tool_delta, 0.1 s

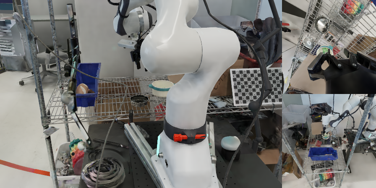R 10 415 1318, 12 99 5, -69 5 73, 61. Camera 568, 0 40 92, 100 0 0

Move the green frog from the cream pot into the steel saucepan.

R449462537508514528501
